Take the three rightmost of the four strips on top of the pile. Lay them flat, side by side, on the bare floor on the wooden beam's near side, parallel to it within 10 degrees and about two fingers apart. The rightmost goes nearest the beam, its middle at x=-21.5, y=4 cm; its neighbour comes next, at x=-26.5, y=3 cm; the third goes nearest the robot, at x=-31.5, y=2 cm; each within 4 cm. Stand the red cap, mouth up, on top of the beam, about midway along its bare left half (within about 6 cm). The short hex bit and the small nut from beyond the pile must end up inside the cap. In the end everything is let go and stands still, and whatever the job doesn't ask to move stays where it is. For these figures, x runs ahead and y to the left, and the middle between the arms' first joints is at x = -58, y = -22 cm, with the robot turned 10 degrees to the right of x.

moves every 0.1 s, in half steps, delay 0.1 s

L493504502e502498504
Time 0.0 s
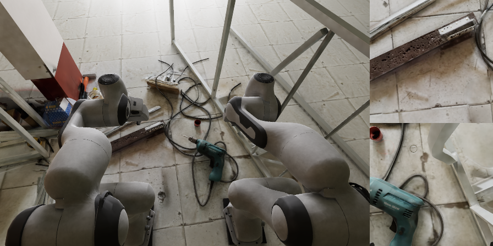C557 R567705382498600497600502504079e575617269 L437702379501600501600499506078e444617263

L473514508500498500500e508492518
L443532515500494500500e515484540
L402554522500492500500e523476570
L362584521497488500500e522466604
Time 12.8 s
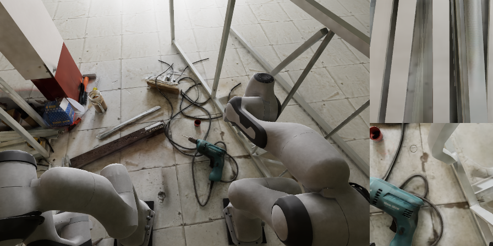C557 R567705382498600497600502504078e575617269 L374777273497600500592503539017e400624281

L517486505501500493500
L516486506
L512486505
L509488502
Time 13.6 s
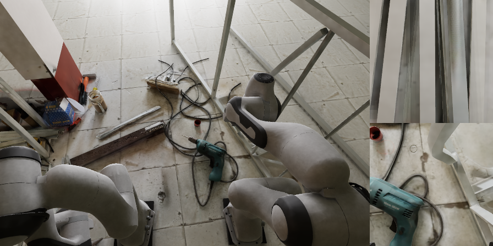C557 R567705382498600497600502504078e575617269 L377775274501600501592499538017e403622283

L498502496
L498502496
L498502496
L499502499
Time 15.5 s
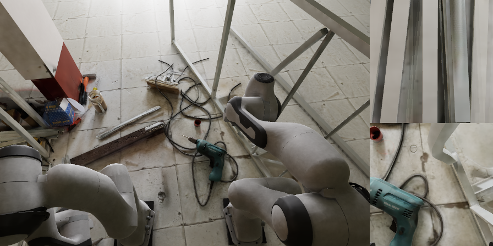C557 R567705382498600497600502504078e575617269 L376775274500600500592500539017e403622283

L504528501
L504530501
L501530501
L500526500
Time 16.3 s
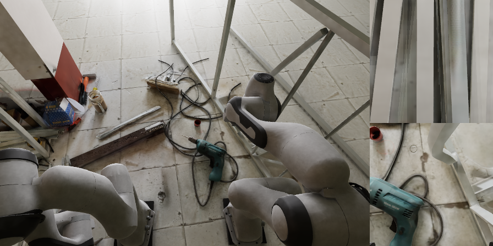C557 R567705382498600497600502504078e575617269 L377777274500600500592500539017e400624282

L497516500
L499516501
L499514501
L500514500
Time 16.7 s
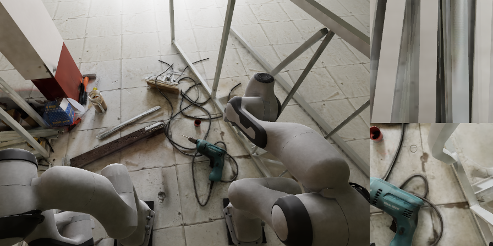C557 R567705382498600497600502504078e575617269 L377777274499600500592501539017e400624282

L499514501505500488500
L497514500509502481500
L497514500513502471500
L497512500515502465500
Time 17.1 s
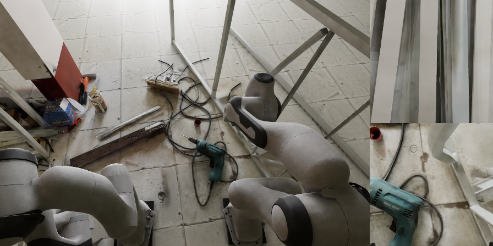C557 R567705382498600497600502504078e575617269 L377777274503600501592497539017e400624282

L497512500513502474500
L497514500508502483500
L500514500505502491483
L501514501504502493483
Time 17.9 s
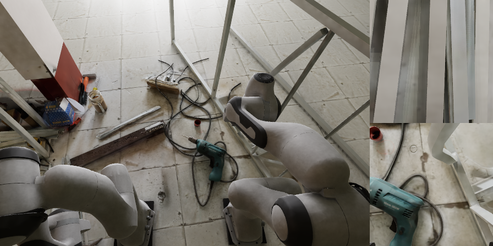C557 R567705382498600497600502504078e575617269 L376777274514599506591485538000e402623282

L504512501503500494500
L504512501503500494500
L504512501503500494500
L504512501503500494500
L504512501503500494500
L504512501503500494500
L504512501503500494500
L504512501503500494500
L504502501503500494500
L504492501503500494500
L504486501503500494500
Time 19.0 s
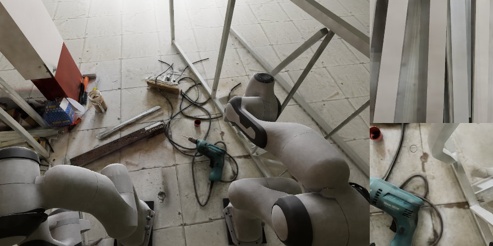C557 R567705382498600497600502504078e575617269 L376777274514599506591485538000e402623283

L504480501
L507480501503500497523
L507480501503500497523
L507482501503500497519
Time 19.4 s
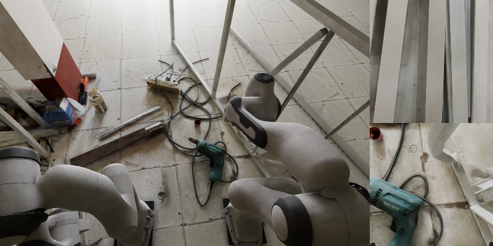C557 R567705382498600497600502504078e575617269 L376777274515599506591484538013e403622283

L509482502
L507482501
L504482501
L503482500
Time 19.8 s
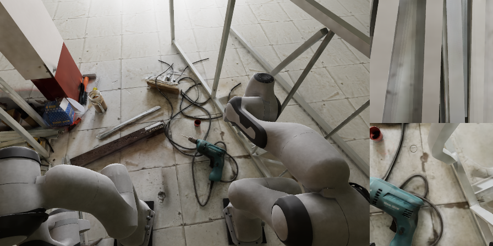C557 R567705382498600497600502504078e575617269 L377777274516598507591482538022e403622283

L503484500
L503488500
L504494501
L509498502
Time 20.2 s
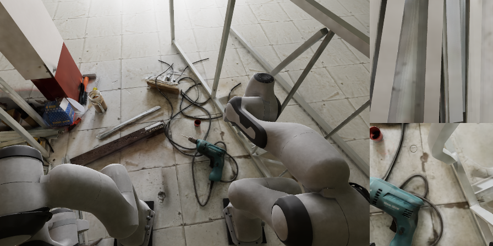C557 R567705382498600497600502504078e575617269 L376775274516598508591482538022e406621283

L507502504
L504502501
hold
hold
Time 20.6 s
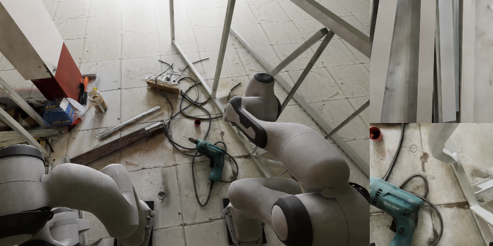C557 R567705382498600497600502504078e575617269 L377775274517598508591482537022e406620283

hold
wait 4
L497506497499502501500
L496512499499506501500
L497516497
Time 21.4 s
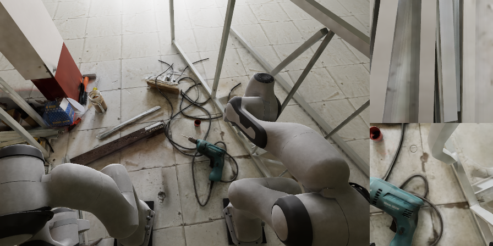C557 R567705382498600497600502504078e575617269 L377775274516598507592483536022e406620283

L500520497
L501526499
L504530498
L506534500
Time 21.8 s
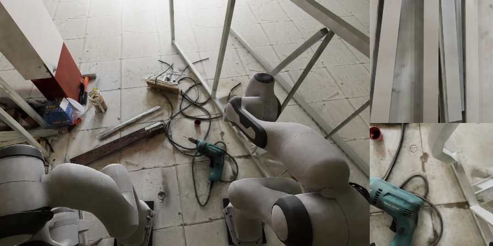C557 R567705382498600497600502504078e575617269 L376775274514599506592484535022e406620283

L506538500
L504536498
L503532500
L501528499
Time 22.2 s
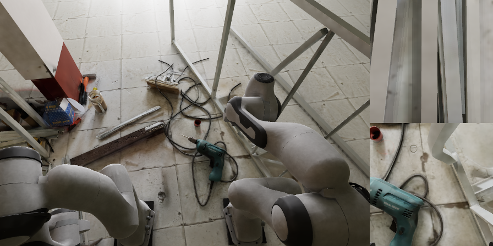C557 R567705382498600497600502504078e575617269 L377776274514599506592484535022e404621282

L500524497
L497522497
L497522497
L497522497
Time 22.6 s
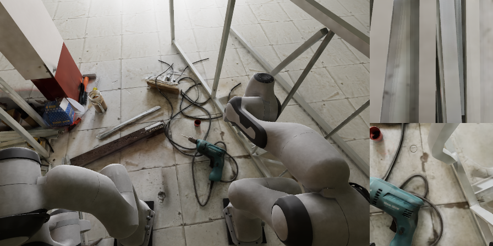C557 R567705382498600497600502504078e575617269 L377777274515599507592484535022e404622282

L496518499
L497514500
L497508500
L499508501
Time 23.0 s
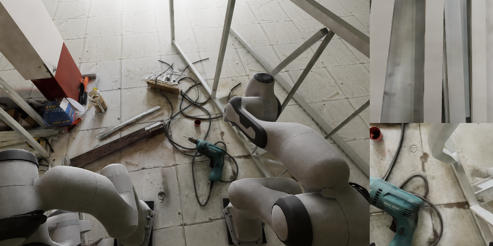C557 R567705382498600497600502504078e575617269 L377778274515599506592483535022e402623281

L499508501
L499508501
L499504501
L499502501
L499502501501500499478
L499502501501500499478
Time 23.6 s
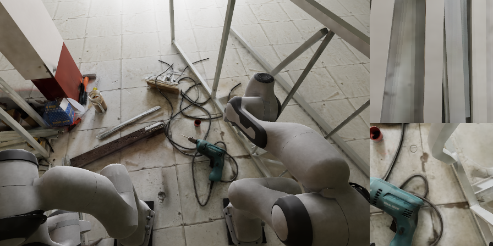C557 R567705382498600497600502504078e575617269 L377778274515599506592484535017e402623281

L501498501501500499489e496502499
L503498503500500497489
L503498503500500497489
L503498503e496502499
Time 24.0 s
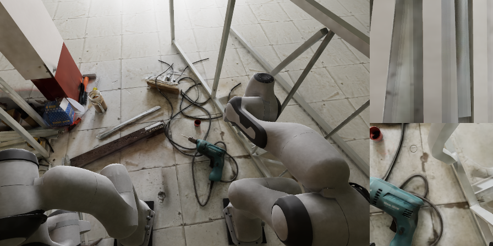C557 R567705382498600497600502504078e575617269 L376778274515599506592484535011e402623282

L503498503e497502497
L503498503
L503498503
L503498503
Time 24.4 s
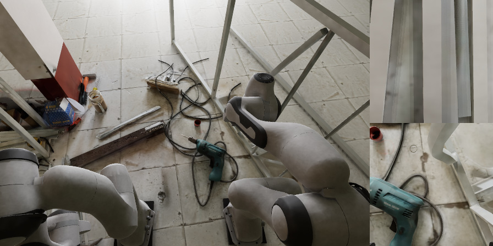C557 R567705382498600497600502504078e575617269 L376778274515599506593484534011e402623282

L503498503
L503498503
L503498503
L503488503
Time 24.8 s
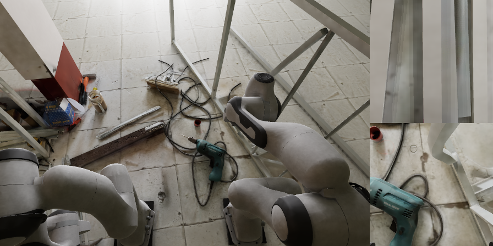C557 R567705382498600497600502504078e575617269 L376778274516599506592483535011e402623282

L503478503
L503450503
L503424503
L495404517500506503490
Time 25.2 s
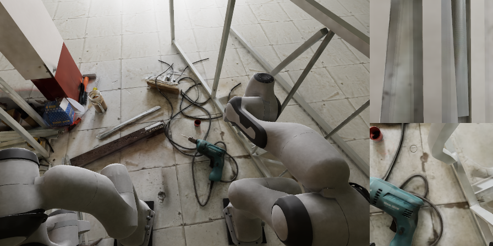C557 R567705382498600497600502504078e575617269 L377777274518598506592481535011e403622283

L490392532500512506490
L482408567500528508490
L481428599502540510490
L481450631503554511490
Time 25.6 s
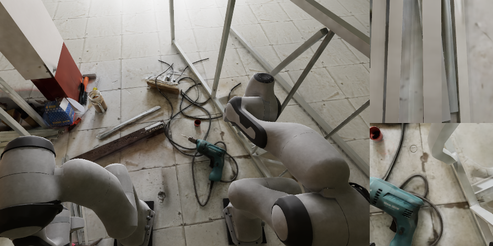C557 R567705382498600497600502504078e575617269 L373767278518598506594481527011e413616288

L480466652503562511490
L491476662505568510490
L498480660505572510490
L509482657505574513490
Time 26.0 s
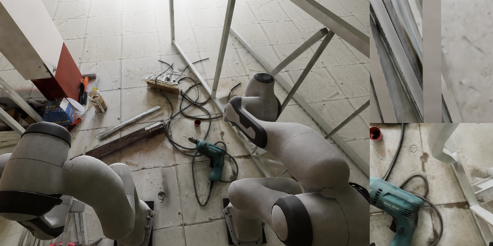C557 R567705382498600497600502504078e575617269 L369765301517599501599483496011e417615296

L519486652505574513490
L537492647505576513490
L551498641503578511490
L570506631503576511490
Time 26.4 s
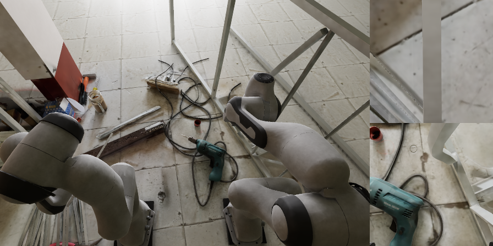C557 R567705382498600497600502504078e575617269 L373764326512599498591488460011e418615303

L585514626505572510490
L602520617505568507490
L610524611506564505490
L598532589504556504490
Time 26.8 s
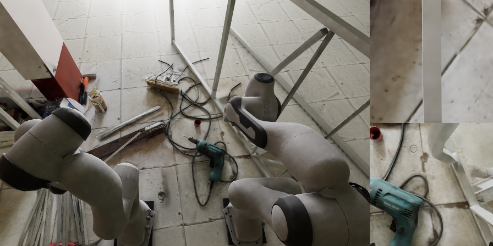C557 R567705382498600497600502504078e575617269 L384765346506600494569492428011e417616310

L580540570504546504490
L550554543504528501490
L525566529503514500490
L508564518503506497490
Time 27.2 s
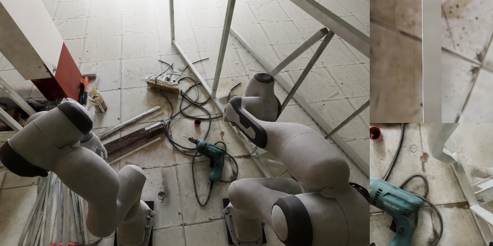C557 R567705382498600497600502504078e575617269 L397771356502600495551494414011e414619318

L499556513
L496536510
L495518509
L496504510
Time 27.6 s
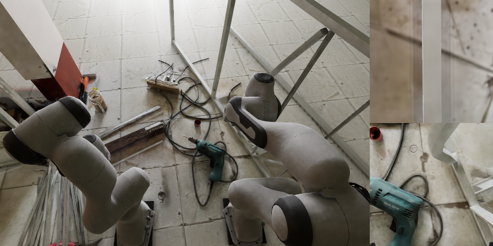C557 R567705382498600497600502504078e575617269 L398779356504600494549492413011e408625327

L496494510
L498492511506500503490
L498492511506500503490
L499492510
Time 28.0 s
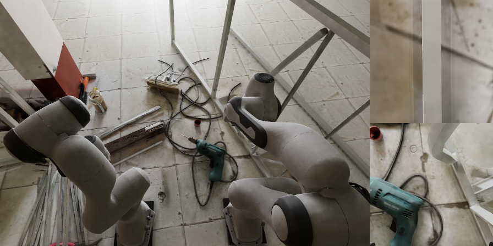C557 R567705382498600497600502504078e575617269 L398780357504600494549493413011e407626328

L500494506
L500494503
L499496501
L499496499
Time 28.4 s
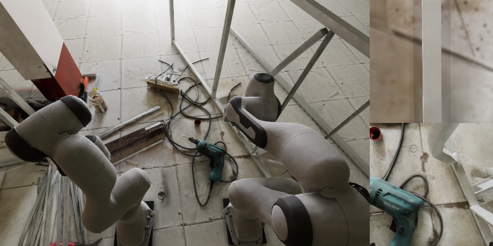C557 R567705382498600497600502504078e575617269 L398779358504600496549495413011e408626329

L499496499
L499496499
L500496500
L500496500
L500496500
L500496500
L500496500
L500496500
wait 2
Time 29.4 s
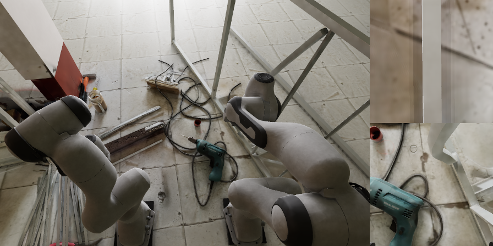C557 R567705382498600497600502504078e575617269 L397779358503600496549495413011e408626329

hold
L503500497
L503500497
L503500497
L503504497
L503508497
L503508497499500499514
L503508497500500500513
L501508496500500500513
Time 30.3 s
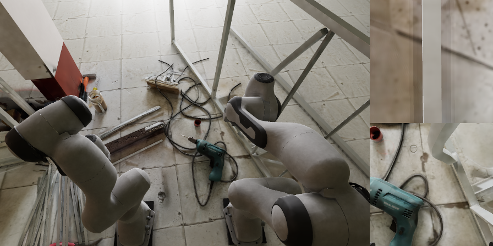C557 R567705382498600497600502504078e575617269 L398779358503600496549495413018e408626329

L500508497
L501506499
L501506499
L501506499
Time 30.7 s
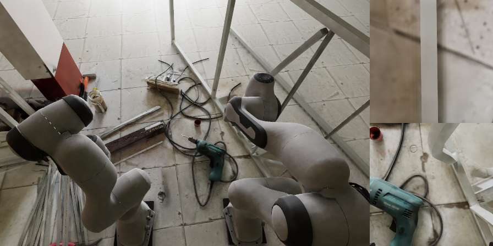C557 R567705382498600497600502504078e575617269 L398779358502600496549495413024e409626329

L501506499
L501498501499496499500
L500488503499492499500
L494460503499482499500
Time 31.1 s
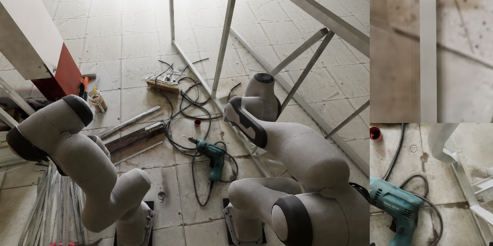C557 R567705382498600497600502504078e575617269 L398779358502600496549495413024e409626329

L486434501500472500500
L458418484499462501500
L433410461499458504500
L403422428497454506500
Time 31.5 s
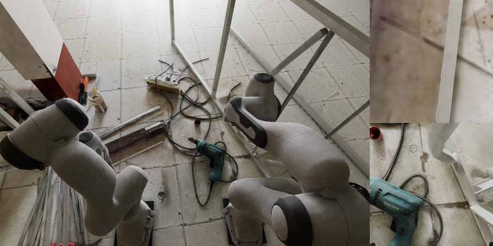C557 R567705382498600497600502504078e575617269 L395773360505600498562495422024e409622321

L385438409496450507500
L383454394496444504500
L386466388496440502500
L401472380497438500500
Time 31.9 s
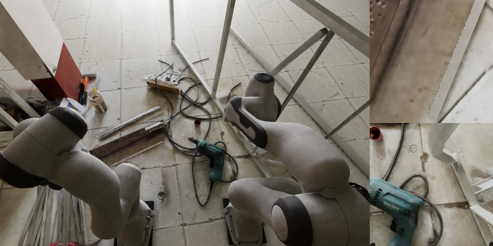C557 R567705382498600497600502504078e575617269 L378765348502600499582498442024e414617310

L408476373497436500500
L421480361499436501500
L434484353500434500500
L456488346500434500500
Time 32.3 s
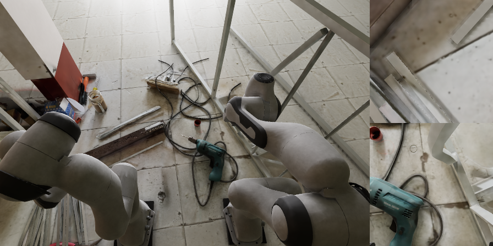C557 R567705382498600497600502504078e575617269 L364763329501600500596499473024e414616303

L473492343500436500500
L493496345501442501500
L508498351501444501500
L517510380500454503500
